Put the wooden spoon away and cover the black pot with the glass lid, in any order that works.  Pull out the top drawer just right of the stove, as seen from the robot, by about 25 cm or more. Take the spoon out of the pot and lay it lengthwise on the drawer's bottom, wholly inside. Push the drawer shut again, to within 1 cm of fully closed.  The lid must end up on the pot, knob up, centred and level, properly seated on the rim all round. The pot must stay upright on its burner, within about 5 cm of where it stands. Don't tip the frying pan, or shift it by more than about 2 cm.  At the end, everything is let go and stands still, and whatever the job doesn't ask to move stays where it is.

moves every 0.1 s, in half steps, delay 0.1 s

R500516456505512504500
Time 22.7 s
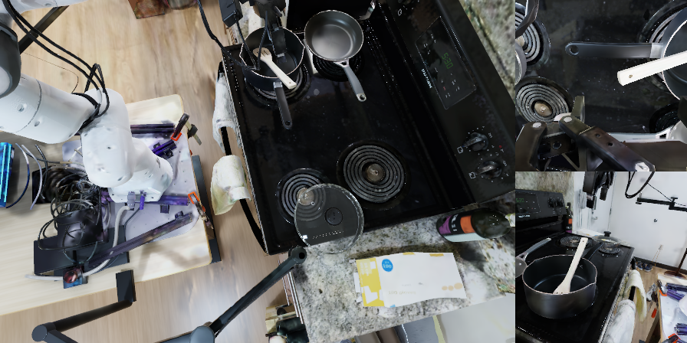C573 R517657378522595479483525595088e400584328

R501532411512522508500
R502546372518532510500
R500550352521536512500
R494550350522536510500
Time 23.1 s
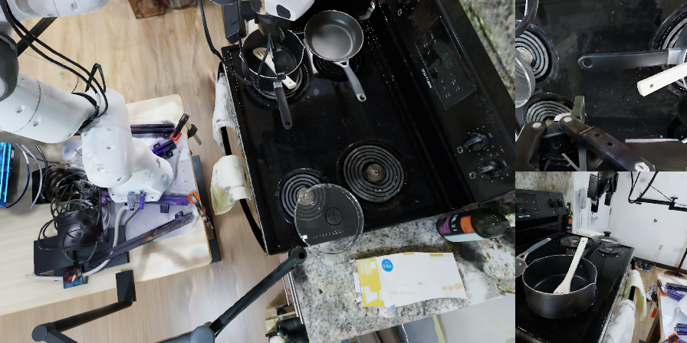C573 R518662366515597481493520598088e400584327

R490548355523534508500
R485550359521534505500
R481552363522534503500
R474556364519534500495
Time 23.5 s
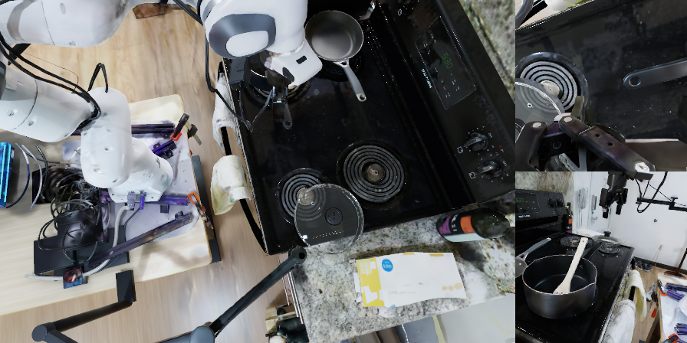C573 R518670343506599488512511599088e398584324

R470558365518534498495
R465560368515532494492
R462560371513532492500
R459562374512532489493
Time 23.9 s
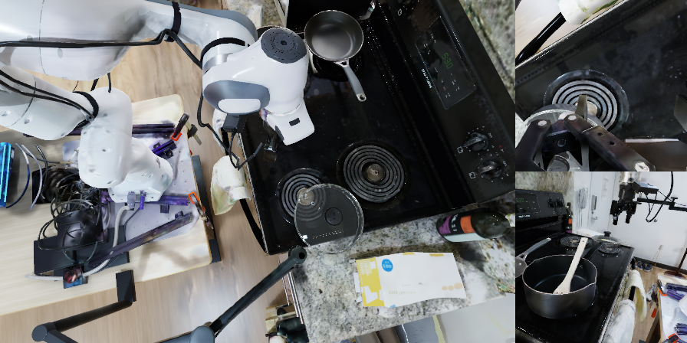C573 R516680321503600494530504595082e396584323

R455562373511532487500
R452564374509532486492
R450564373505532485495
R448564374504532482492
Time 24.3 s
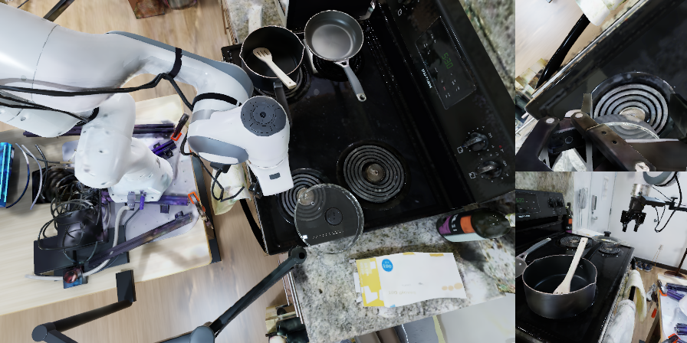C573 R510691301506600499547498588073e394585322

R446566374501532484495
R444566373499532483491
R444568373499532483494
R447570372499532483491
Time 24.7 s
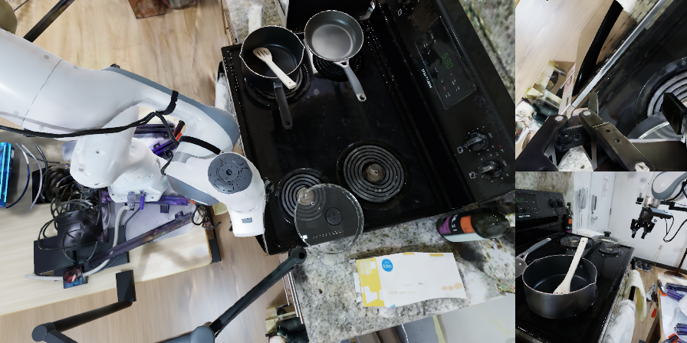C573 R503701282514599499563492577063e394585322

R447574370499532485495
R448576368498532487491
R450578367498532487495
R452580367500532487490
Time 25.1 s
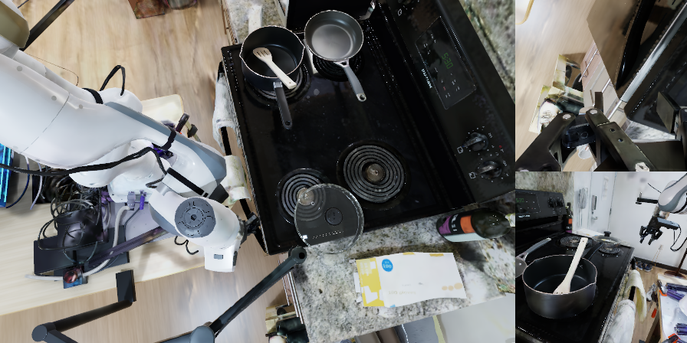C573 R495711263521598496575486565053e398584318

R451580365499532489495
R468558402498522493500
R488534437496512499500
R505512468
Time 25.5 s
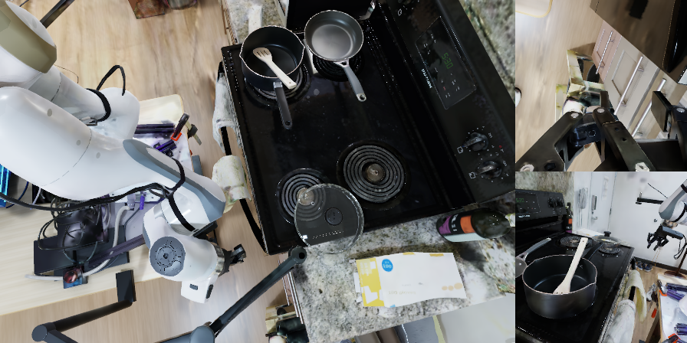C573 R486722247526596494583480552045e408584312

R512500483
R511496487
R508496488
R505496491
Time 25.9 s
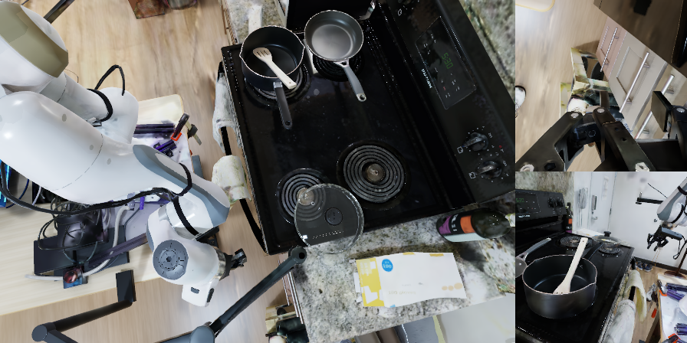C573 R487723245526596493584481551045e411584311

R502500494
hold
hold
R498504499e503500499
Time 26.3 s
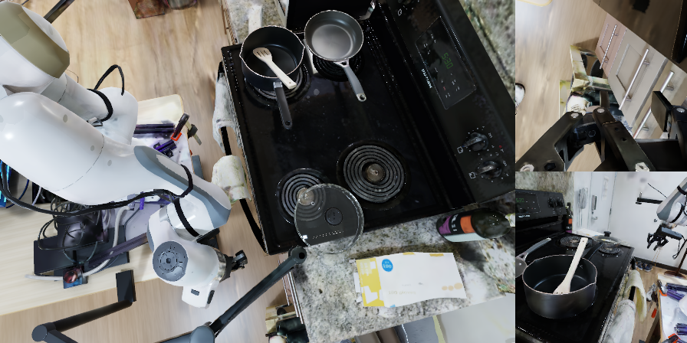C573 R488723244526596492584481551045e412584310

R491510501503502503500e509500499
R482522504508506507500e522502497
R470536507515508511500e538502494
R458550511525512515500e554504491
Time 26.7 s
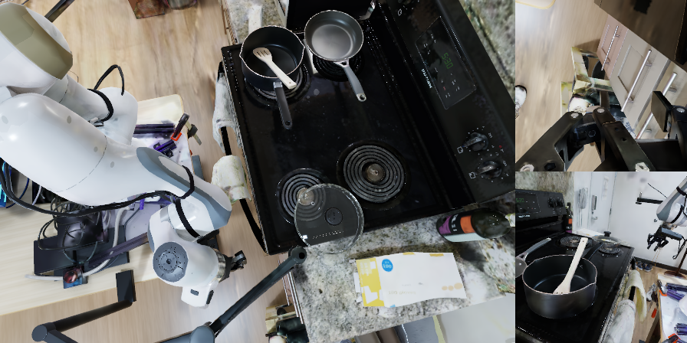C573 R486724244525597493585482550045e414584310

R451560515532514517500e570508488
R447566518536518519500e583512486
R450570523540520518500e596518484
R455572531543522517500e608526482
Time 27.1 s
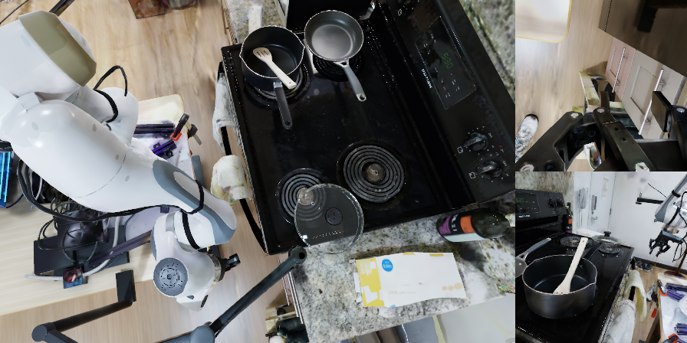C573 R480732246519598505590481540045e422585309

R467570535544524513500e618534481
R483566532544526507500e629544483
R499562529544528502500e632554484
R516560520540528495500e637564483
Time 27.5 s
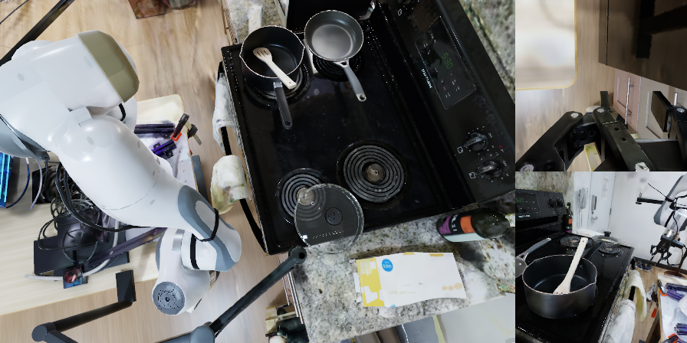C573 R475742251518596523595477523045e436589306

R534556512536526487500e637574483
R551554498532526481500e636584485
R567550485525524475500e632594486
R578546470519522470500e627602486
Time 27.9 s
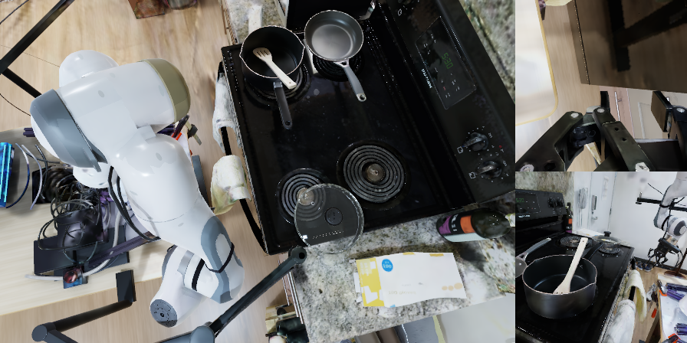C573 R481749253531588535594466504045e454598305

R585542455510518463500e618610488
R591538444505514461500e610616489
R592532436499510460500e601620490
R589528431493506458500e590620491
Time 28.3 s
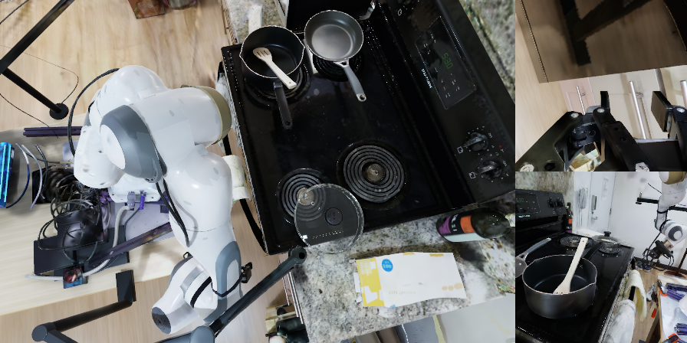C573 R496753245553579533584446494045e469611303

R585522432489502458500e578620493
R578516434486500459500e568616494
R569510439486496461500e557612494
R562506447484494465500e547604493
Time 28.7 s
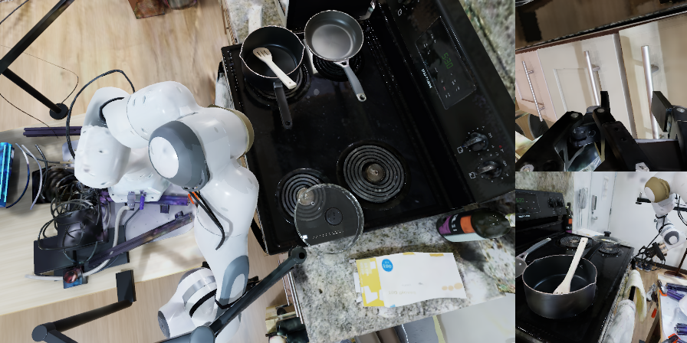C573 R510753234571566524569427498045e480626303

R552502454486492468500e538596494
R541502466488492473500e530584493
R530502474491492478500e522570493
R520502484495494484500e515556493
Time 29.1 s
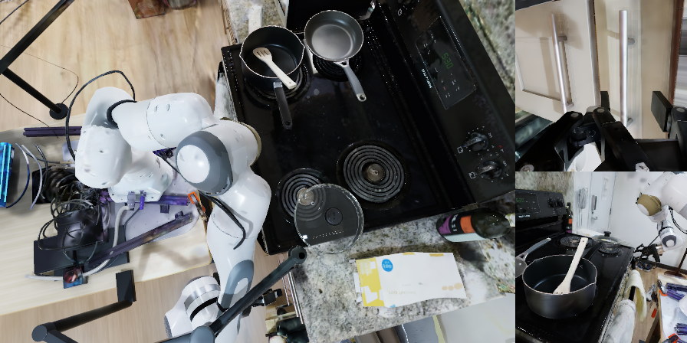C573 R520752225581555519554417510045e486639303

R509504492499496489500e509538492
R499504502504498493500e504524493
R494506506508500496500
R490504509509500499500
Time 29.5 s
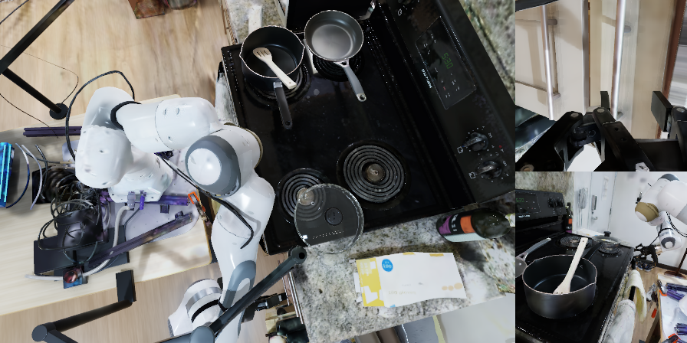C573 R523752223584552518549414516045e488644303

R489504509509500499500
R488504511511502499500
R489504509509502499500
R489504507509502499500
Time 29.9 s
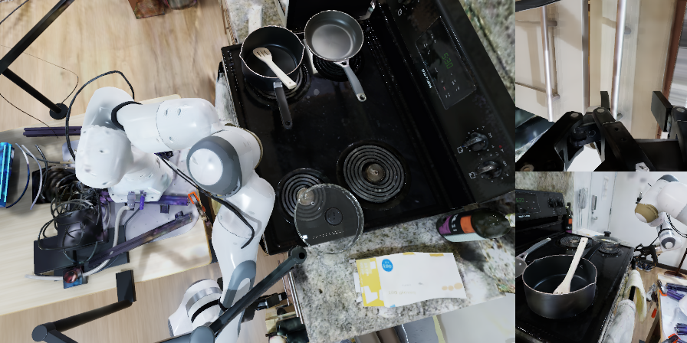C573 R523752223584551519549414516045e488646303

R492500504508504501500
R496498501506502500500
hold
hold
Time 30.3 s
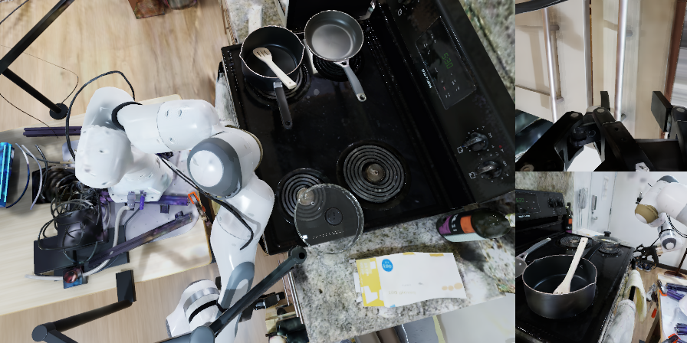C573 R522752223584551520549414513045e488646303

hold
R504498501
R504498501
R504498499
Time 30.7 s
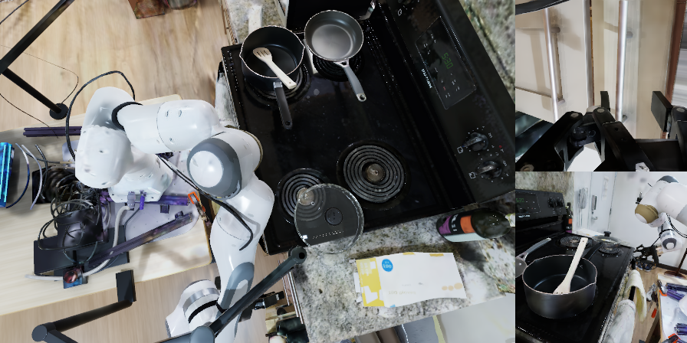C573 R521753224584551520549414512045e488646302

R504496499
R505496498
R503496499
hold
hold
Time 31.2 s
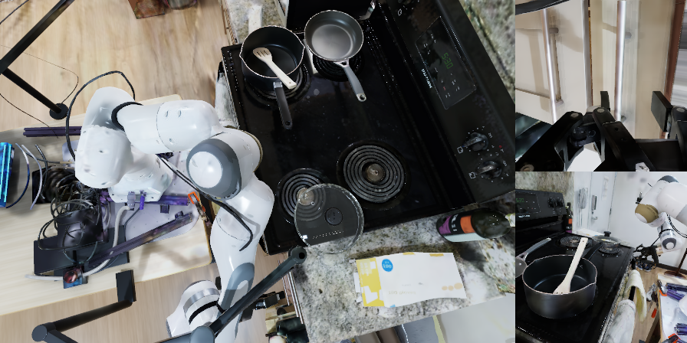C573 R522752224584550521549414512045e488646302

hold
hold
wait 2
R518514504497502501494
R537526508497502501494
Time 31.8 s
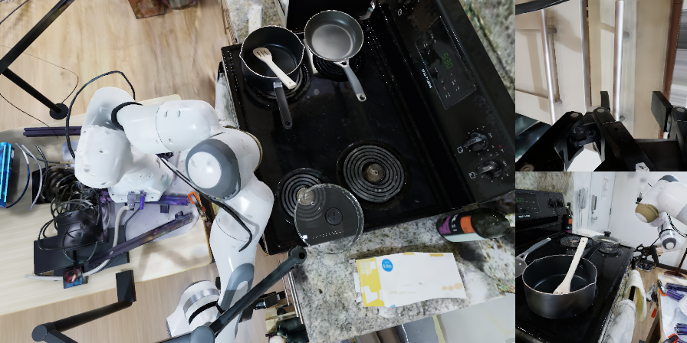C573 R522752224584550521548413512044e487646302

R557536511497502501489
R570542511497502501493
R567542508497502501493
R559540506
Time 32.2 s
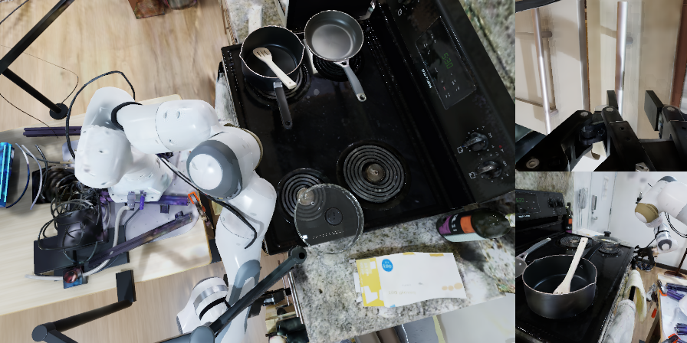C573 R529756227584549522548413512032e488646303

R546536501
R536536500
R522532497
R518528498
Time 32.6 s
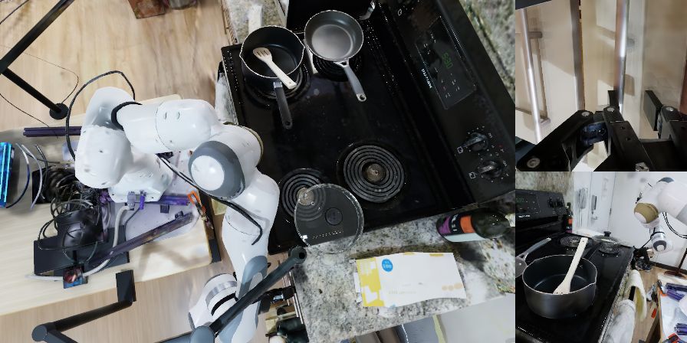C573 R536759228585549521547413512031e488647303

R512524496
R508520494
R506518496
R499516497
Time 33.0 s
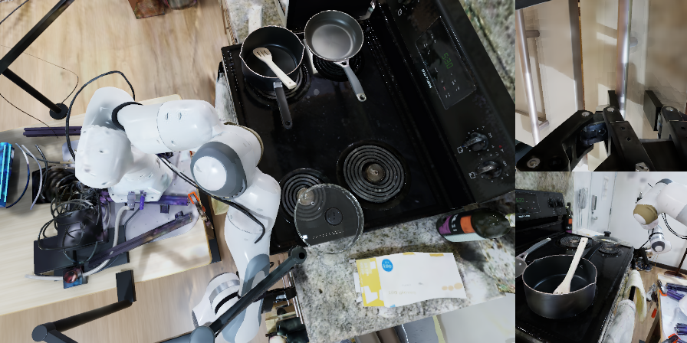C573 R538760228585549520547413512031e489649304

R496510499
R498502499
R499498497
R499494497
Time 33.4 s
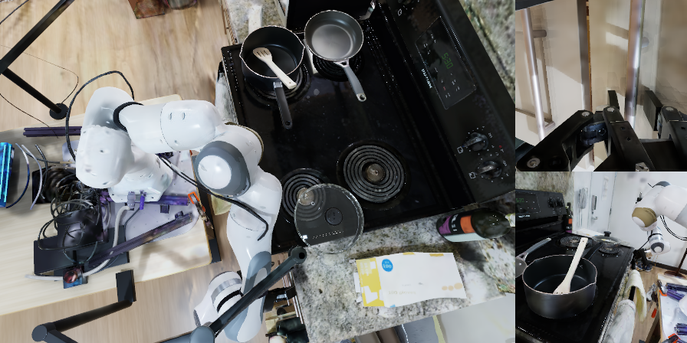C573 R538762228584550520549414512031e489651305

R498494499
R498496499
hold
hold
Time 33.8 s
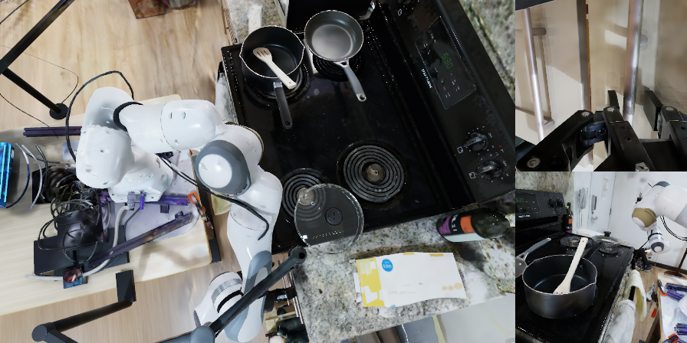C573 R538762227584551520549414512031e490651306

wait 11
R499498502501500498470
R499496502501500498470
R499496502501500498473
R501496503501500498483
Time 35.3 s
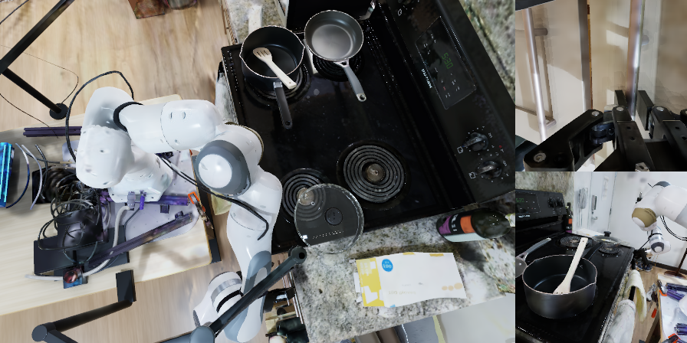C573 R537762227584551520550414512015e490651306

R502496501501500498488
R501496503501500498488
R502496501501500498488
R502496501
R502496501
R502496501
R501496503
R478496497500500500490
R453496490499498504490
R425496485497498508490
R400496478495498513490
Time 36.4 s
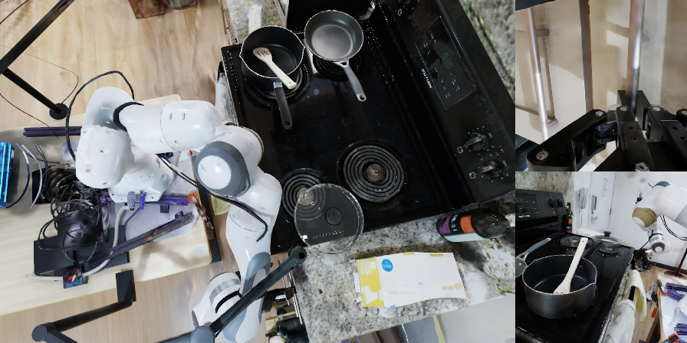C573 R536762227584551520549414511012e489651305

R384498475494500519490
R380498474492500523490
R386498476492498523490
R388498475492498525490
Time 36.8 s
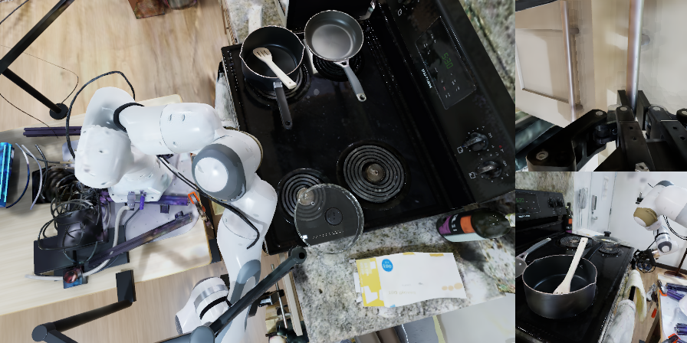C573 R522763224581556519555417512012e489650302

R388498475492498525490
R390498475492496525490
R388498475491496526490
R386498474491496526490
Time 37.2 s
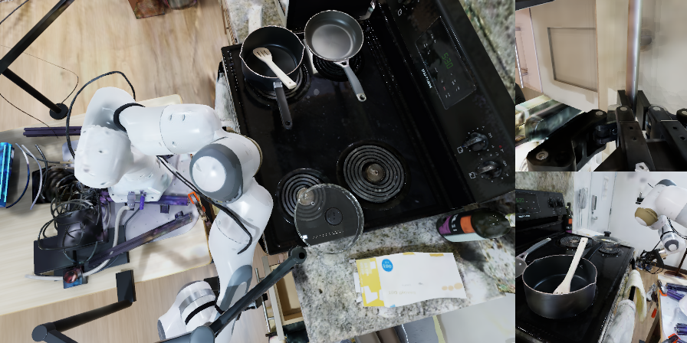C573 R508763221575563518562423513012e488650301

R388498475491496526490
R386498474491494526490
R384498473491494526490
R386498474491494526490
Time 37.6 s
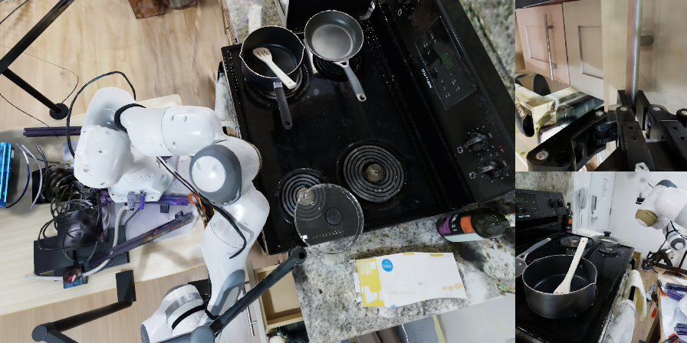C573 R495763218569571516569429514012e488650299

R383498473491494526490
R387498472492494525490
R395498475492494523490
R414498479494494519490
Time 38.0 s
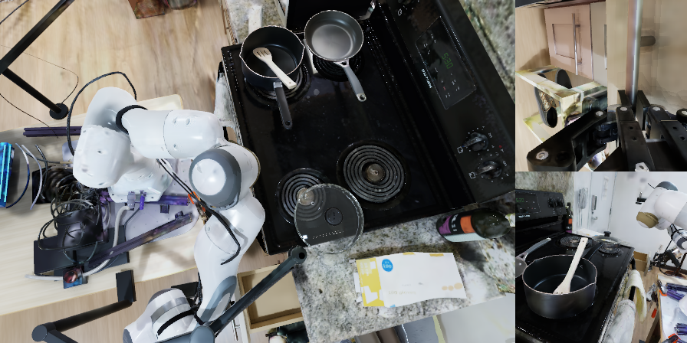C573 R481763215563576514574435515012e487652297

R426498481494494517490
R434498484495494515490
R440498484495494515490
R444498485495492515490
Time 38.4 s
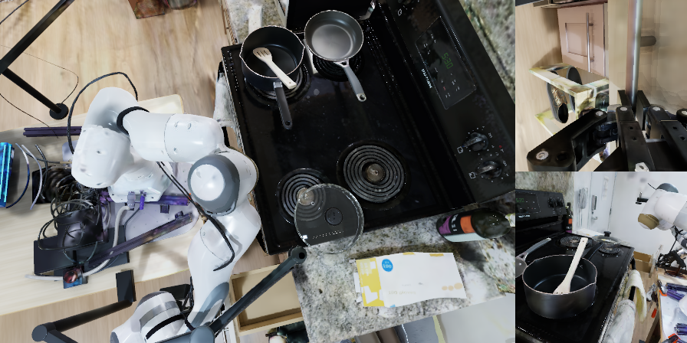C573 R474763213561578513576437516012e486653294

R446498486495492513490
R449498487495492513490
R451498488495492513490
R451498488495492513490e499516496
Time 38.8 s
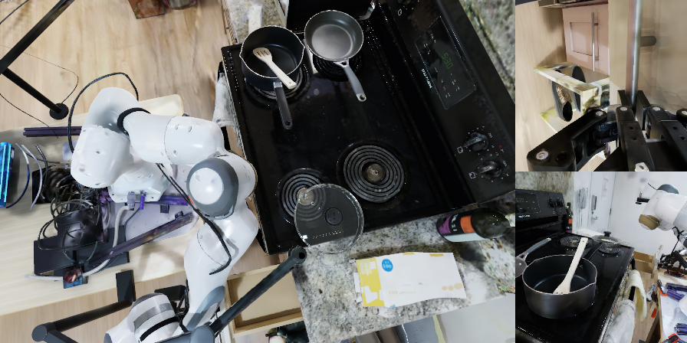C573 R470763212561578513577438516012e486654292

R453498488495492513490e499514496
R460498488495492513490
R465498490495492513490
R471498492496492511490
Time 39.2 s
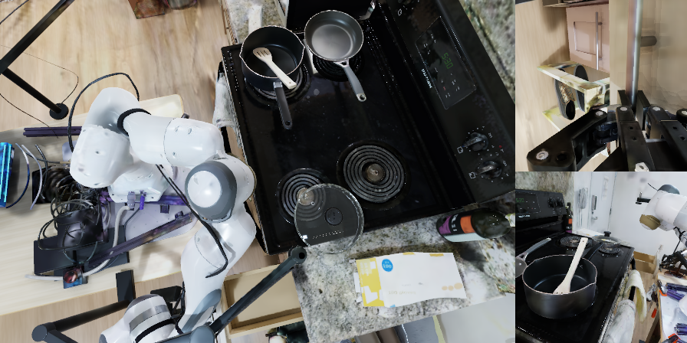C573 R467763211560579513577438516012e485654291

R475498492496492511490
R477498492496492511490
R477498492496492511490
R477498492496492511490
R477498492496492511490
R477498492496492511514
R477498492496492511514
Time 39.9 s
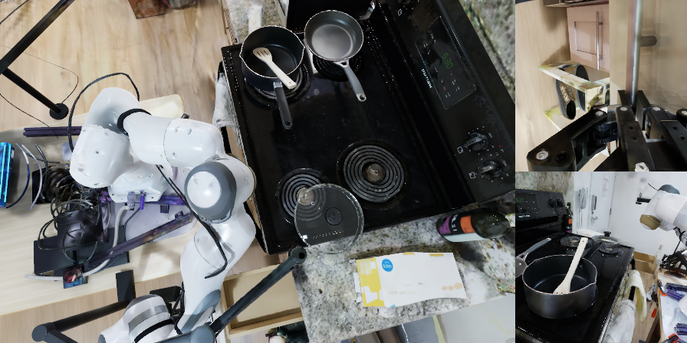C573 R467763211560579513577438516012e485654290

R477498492496492511514
R483496488494494511506
R488498485495496509500
R493502489497496508500
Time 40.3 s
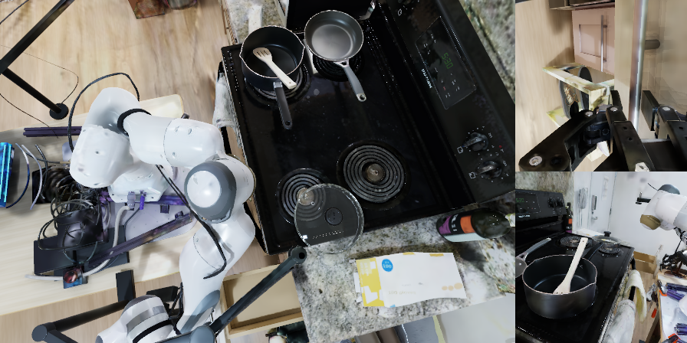C573 R464762211558580513578440517026e485654290

R498506493498496506500
R503508497
R503508499
R501506498
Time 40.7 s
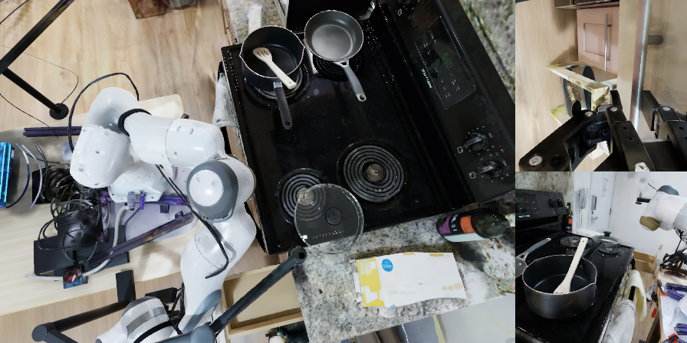C573 R464762211556582514579442520026e485655291

hold
R479476493490506509500
R462450487483510519500
R445430500470516526500
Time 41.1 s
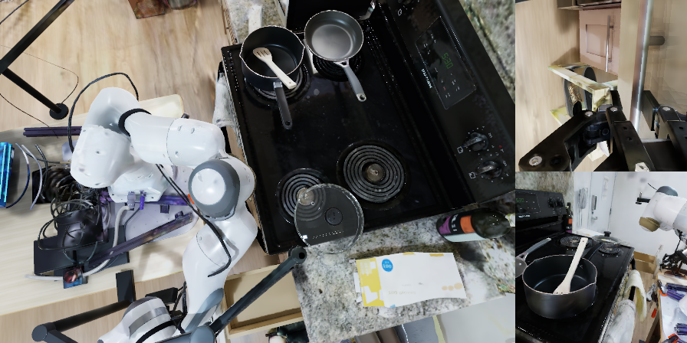C573 R463762210554583513580444521026e486656293

R439420517462520529500
R447426556458522524500
R458434581454524518500
R478436607454524518505
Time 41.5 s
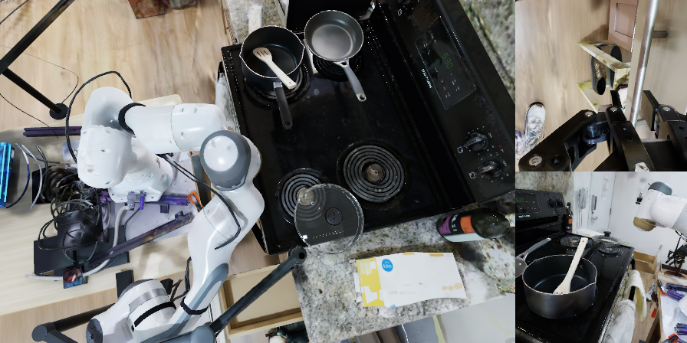C573 R455752210542591494589461525026e490654310

R492434622454522518505
R532428623463518521507
R562426623474514521500
R588428613484510522506
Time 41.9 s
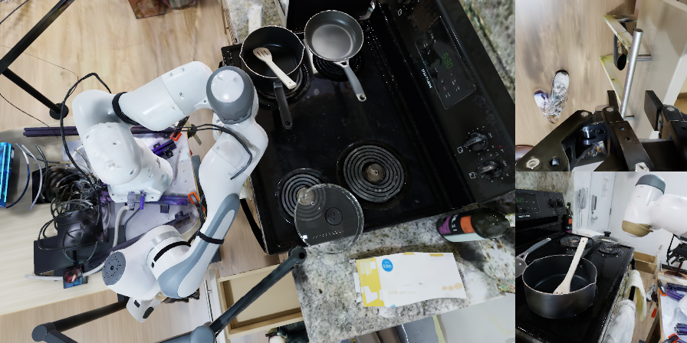C573 R455742224528591471594479526033e487653347

R595432604490508522500
R596436596493508525506
R592440589495508526500e374454615
R591440586495508526507e388464586
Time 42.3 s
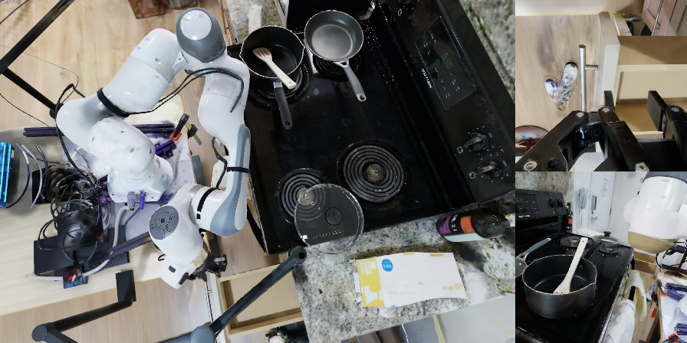C573 R472731240514592464596495527040e468652380

R596440584496506524500
R596438585497506522505
R590436588499506521500
R582434595502506518500
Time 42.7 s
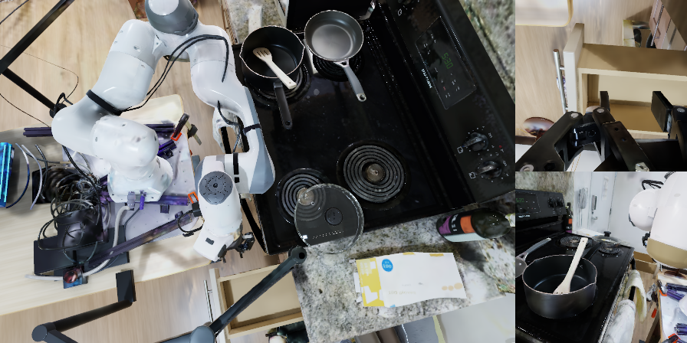C573 R487722254501592461596510526046e451650393

R572434605507506515500
R559434613513506511500
R550434621516506508500
R539432627522506503500
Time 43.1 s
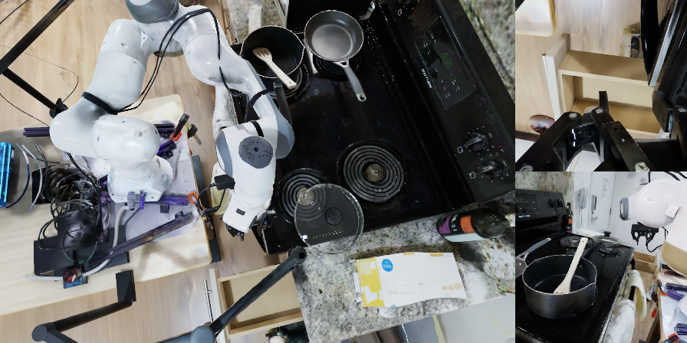C573 R500711269494592462595517527047e441650397

R533432632525504500500
R527432636528504499500
R525434637528504497500
R524436639530504498500
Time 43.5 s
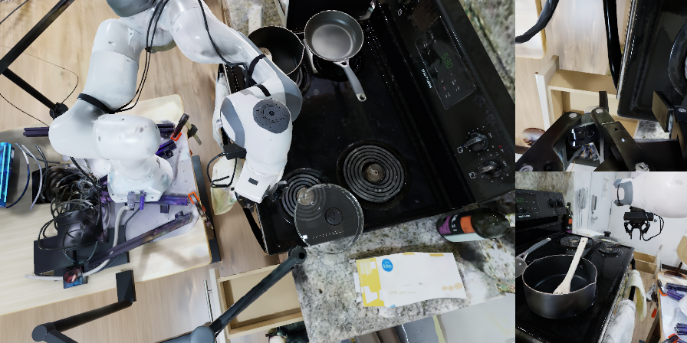C573 R506699288495595471595514529047e433647400

R524436641530504498500
R525440644532504500500
R529440645534504501500
R530446648534502501500
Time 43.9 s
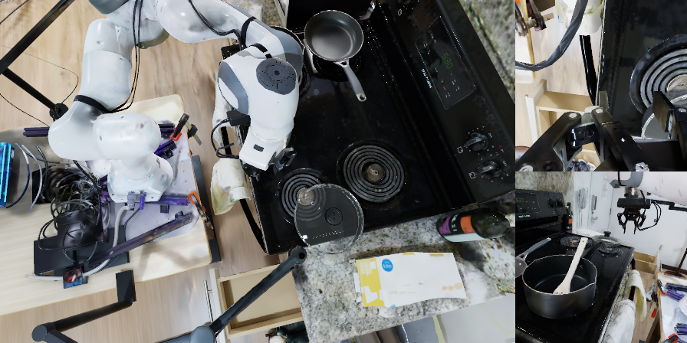C573 R510688308498598480595508531047e425644401

R532448648534502501500e478438484
R531456650535500503500e481440483
R534462653535500503500
R538472655535500503500
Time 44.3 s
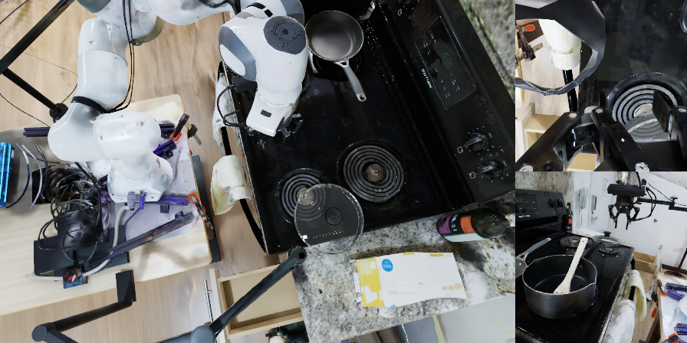C573 R515681328499599489594504533047e420642401

R540480655532498505500
R539492653532496507500
R537506650529496508500
R537518646528496510500e505464487
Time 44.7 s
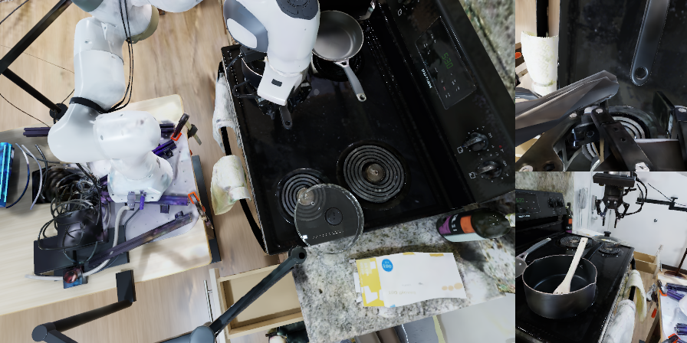C573 R520678348500600498593501536047e417640401

R536526643526494511500e510468489
R534528641526494511500
R534528641524494510500
R523518605521498512500
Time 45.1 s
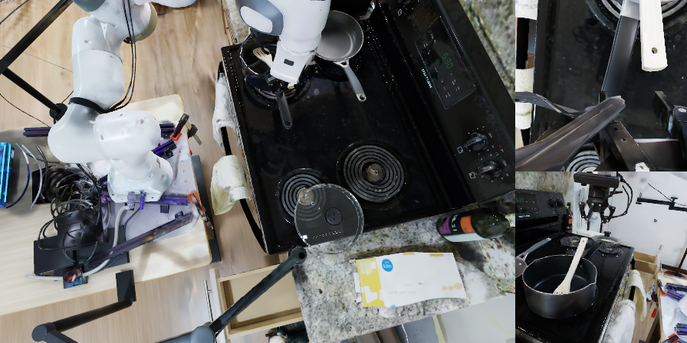C573 R526682367499600504591500540047e417641401

R510506569518500510500
R504496539518502510500
R499492527518502508500
R499494523518504508500
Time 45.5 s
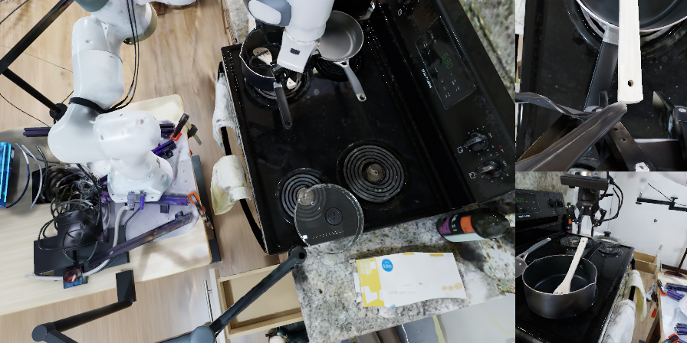C573 R528684375498600505591500542047e417641401

R499494523518504508500
R500494519516502508500
R501494515513502506500
R502494511509502503500
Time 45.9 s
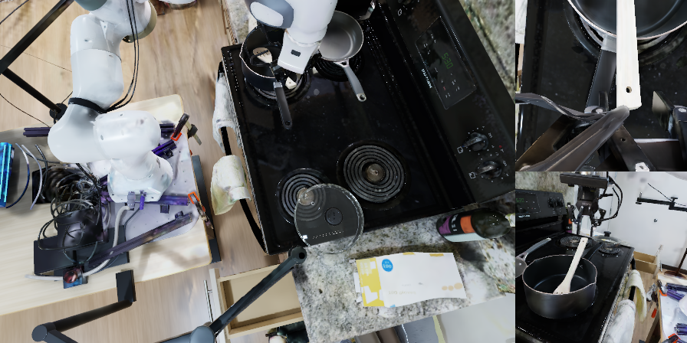C573 R528684377495599510591500541047e418639400

R502496507
hold
hold
R499504497
